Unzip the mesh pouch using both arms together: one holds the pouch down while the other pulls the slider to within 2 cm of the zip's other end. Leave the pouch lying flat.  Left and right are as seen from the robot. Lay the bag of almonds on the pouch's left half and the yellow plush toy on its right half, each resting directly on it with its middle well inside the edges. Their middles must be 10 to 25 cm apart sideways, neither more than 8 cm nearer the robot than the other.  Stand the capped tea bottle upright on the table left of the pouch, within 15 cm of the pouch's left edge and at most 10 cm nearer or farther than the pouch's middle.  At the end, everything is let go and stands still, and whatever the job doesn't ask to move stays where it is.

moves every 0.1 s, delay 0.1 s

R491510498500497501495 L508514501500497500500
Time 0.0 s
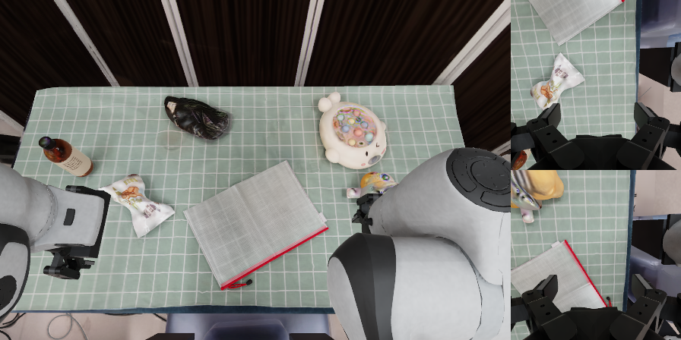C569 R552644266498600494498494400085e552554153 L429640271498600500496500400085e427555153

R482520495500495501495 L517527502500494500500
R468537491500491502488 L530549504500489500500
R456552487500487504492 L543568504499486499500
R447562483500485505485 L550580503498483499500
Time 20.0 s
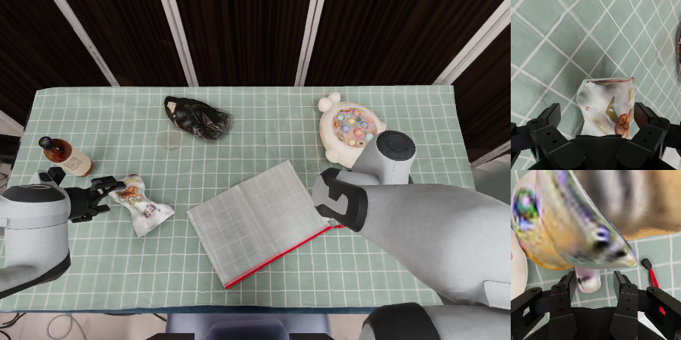C569 R573706308507600500485501401044e549560231 L408702308540585535563447556085e416557226

R499513511 L502511512
R499511511499499500460 L501509511500500501460
R499510511499499500460 L501508510500500501460
R500510509499499500460 L501508509500501500460
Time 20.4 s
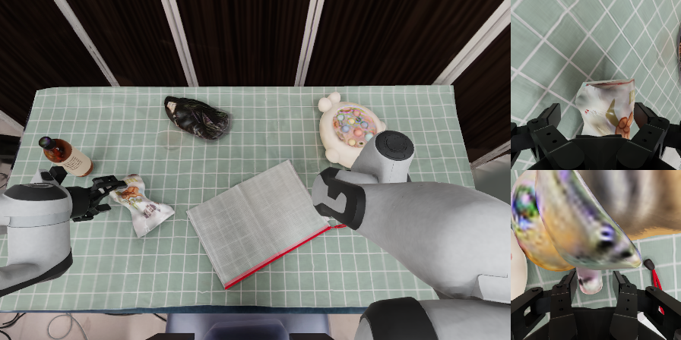C569 R573707309507600500486501401035e549561233 L408702309540585535563447556077e416558227

R501509506499500500472 L501508507499501500460
R501507503499500500480 L501509505499501500460
R501506502499500500480 L501509504499501500460
R501506502499499500480 L501509504499501500460
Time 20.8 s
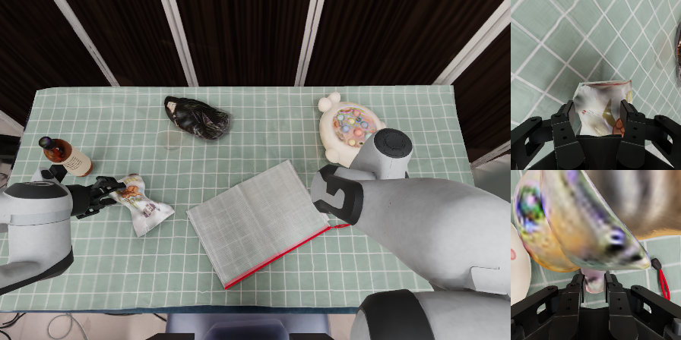C569 R573707311506600500485501401020e548562234 L408702310540585536564447556051e416558228

R501506502 L501509504499501500460
R501499501 L501503503
R501491501 L501497503
R500479499 L501485502
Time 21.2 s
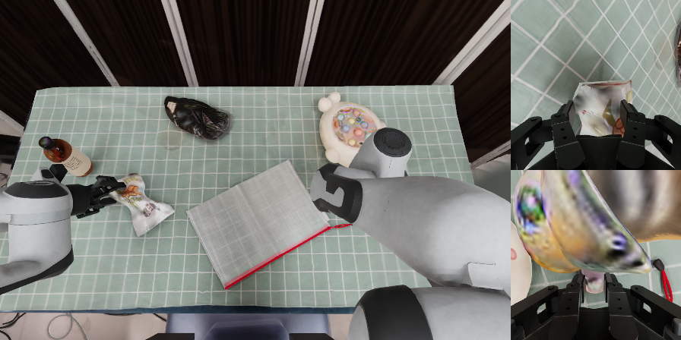C569 R573708311506600500486501401020e548562235 L408702310540585536564447556051e416558228

R500468498 L501474502
R500459497 L501464502
R501452495 L502456501
R500457492 L503461498
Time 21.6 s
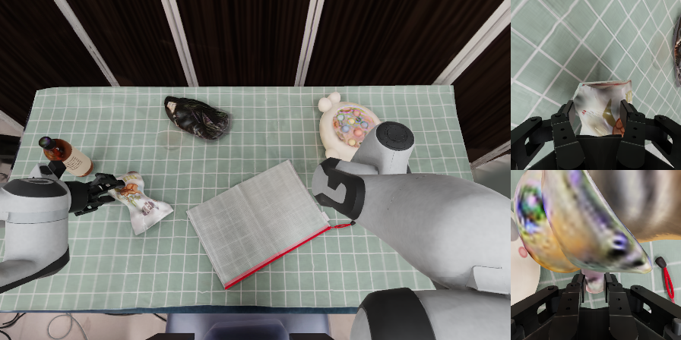C569 R573705313506600499486500401020e549562234 L408699312539585535565448555051e417557226

R499466489 L503471494
R498476488 L504482490
R498483487 L504489488497499498490
R499487486 L504491488497499498490
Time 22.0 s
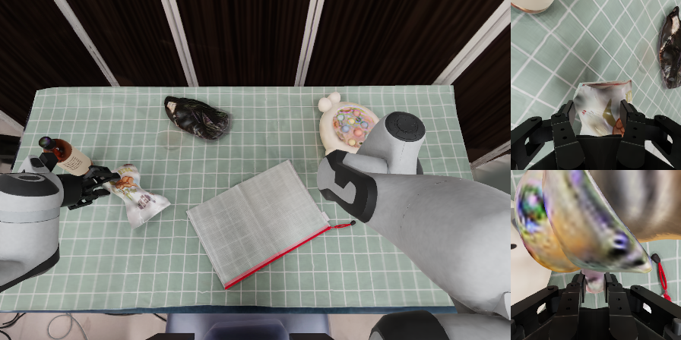C569 R573698315505600500487501401020e550559230 L408693314539585537565447554050e418555222

R499487486 L504491489497500498490
R499487488 L504490491
R498487491 L503491494
R498489495 L502494497
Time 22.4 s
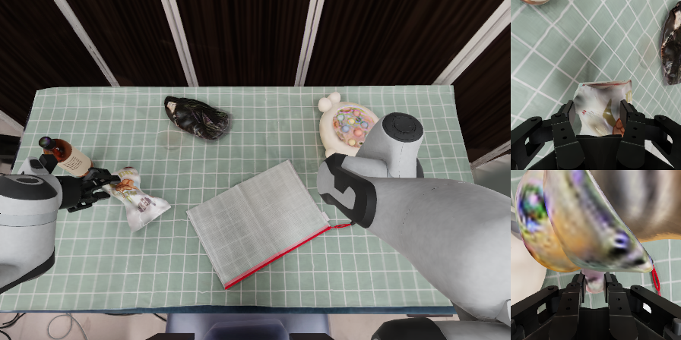C569 R573697312507600498487499401020e549558228 L408692311540585534564447556050e418554220

R499492498 L501497498
R500497500
L499503501
R501503502 L499503502
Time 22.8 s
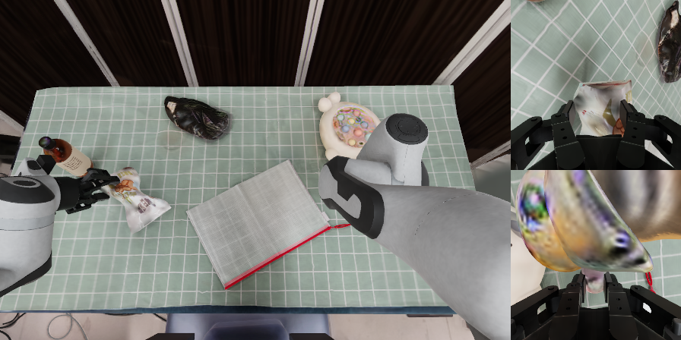C569 R573694310506600499486500401020e550556224 L409690310540585534564447556050e419553218

R501504503 L499503502
R501503503 L499503502
R501503503 L499503502
R501503503 L499503502
R501503503 L499503502
R501503503 L499503502
R501503503 L499503502
R501503503 L513503500500502501490
R501503503 L526502499500504501490
R501502504 L548502496500507501490
R501501504 L564502492500509501490
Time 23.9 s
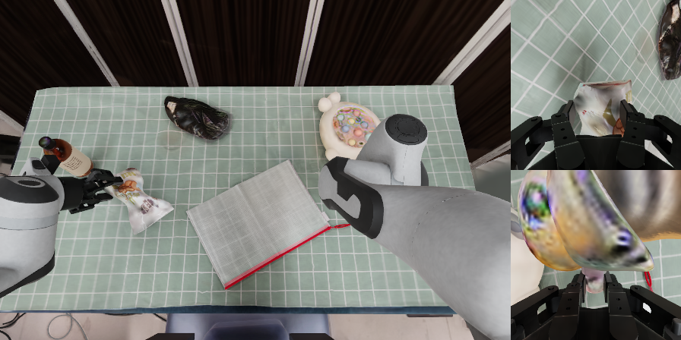C569 R573695310506600499486500401019e550556225 L412690310541585533565447555050e420553219

R500500503 L575502488500510502490
R500500502 L579500486501509502490
L579498485502509501490
L578496485502508501490
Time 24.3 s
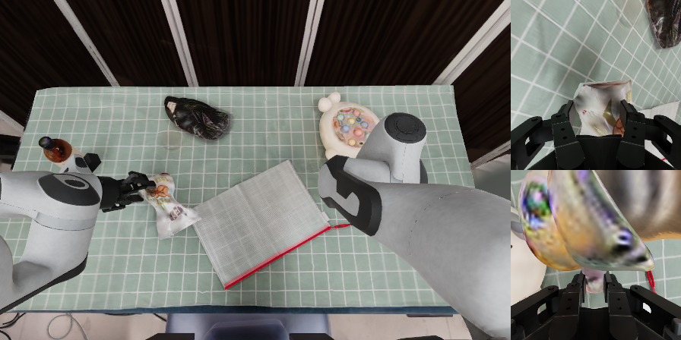C569 R573695311507600499486500401019e550557226 L435693308545586525572448546050e425553219

L576496484502509501490
L574497485503509501490
L568502486503508500490
L562509487502507500490
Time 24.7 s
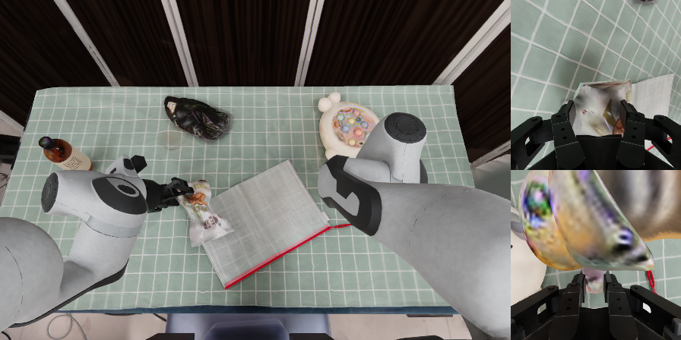C569 R573695311507600499486500401019e550557226 L459693304548585520577448537050e430553219

L541518491502505501490
L523526496502503501490
R485500497 L508527502
R471500495 L501526506
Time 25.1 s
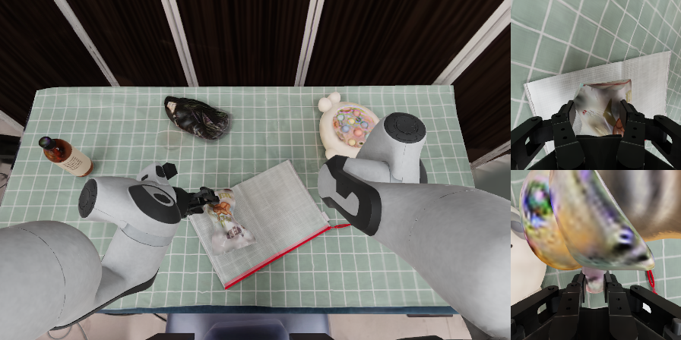C569 R573695311507600499486500401019e550557226 L473697299549585516579448532050e434554221

R449501490 L499519508
R433501486 L500513508503499500490
R421501481 L499508508503499500490
R417499478 L498508506
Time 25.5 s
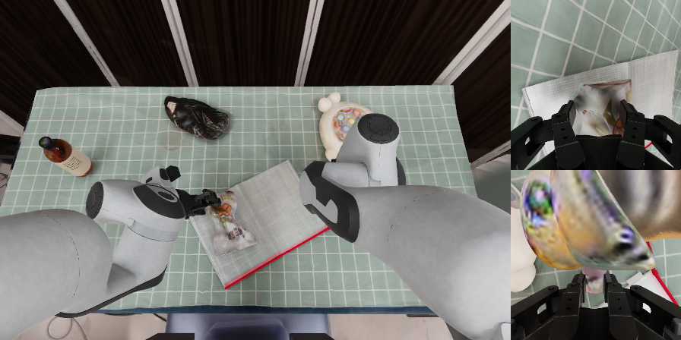C569 R559697311507600498486499401019e546557225 L473701300550585516579447531050e435556226

R418496476 L498507505502499501532
R421494476 L497507505502498501532
R423493476 L497507504502498501532
R424494477 L498506504502499501526
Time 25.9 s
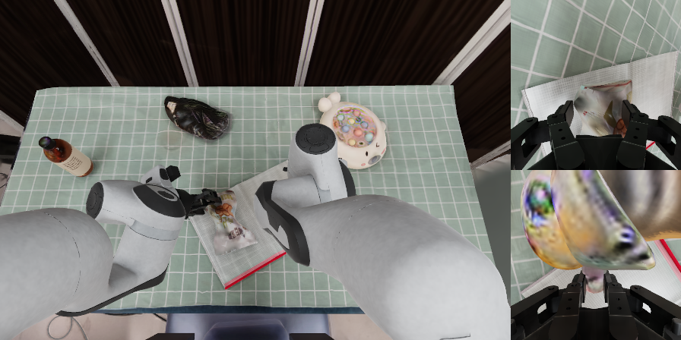C569 R533699307507600498486499401019e540557224 L473702300550585517579447531062e435557227

R430499478 L493490500501500500514
R435503481 L486473496
R456512487 L469454496499499503500
R475521494 L455439494497498505500
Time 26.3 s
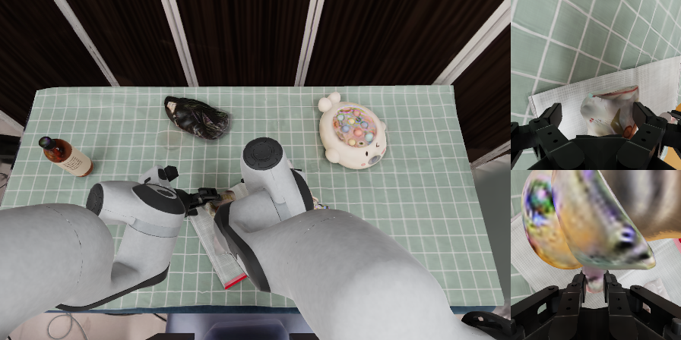C569 R510700300506600499486500401019e534557222 L471703302548586519580448531082e434557227

R492525501 L439435496495497507500
R501525504 L429437497494496508500
R502519505 L423446500492495510494
R501513504 L422456503491494511494
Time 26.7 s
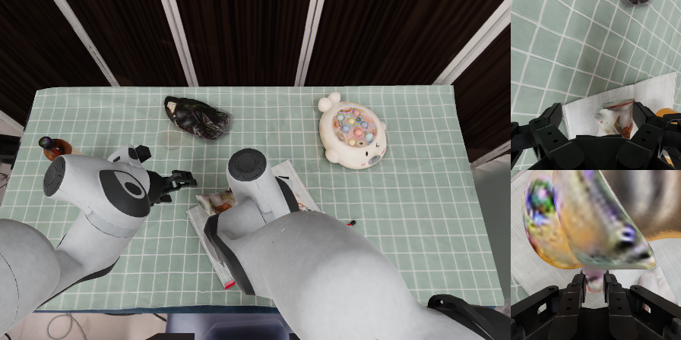C569 R505705299507600499487500401019e531559225 L453688308541589517583455534082e430552217

R501507504 L424463508491494511492
R501505503 L427466514491494511500
R501505503 L427468518491494511495
R501505503 L427468520491494511500
